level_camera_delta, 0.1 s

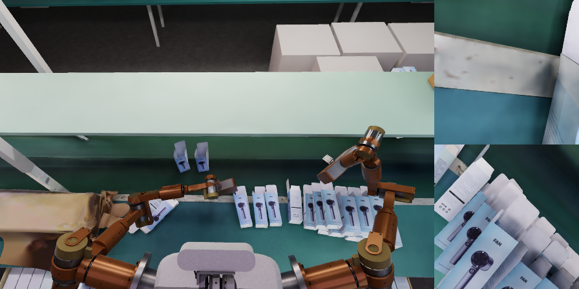R 429 930 484, 1 96 28, 79 -18 59, 84. L 11 1257 522, 23 96 14, 95 -25 19, 84. Camera 1311, -2 83 56, 100 2 0

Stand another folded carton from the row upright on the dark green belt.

R500500500500500500500 L507470486494501499500
